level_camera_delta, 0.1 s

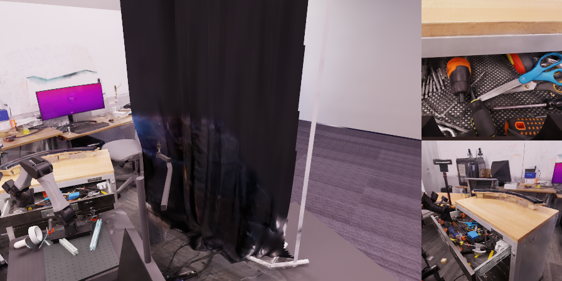R -1124 986 1496, -21 62 76, 95 -7 31, 44. Camera 904, 0 35 94, 100 0 0

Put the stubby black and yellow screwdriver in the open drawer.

R512450464494493503488
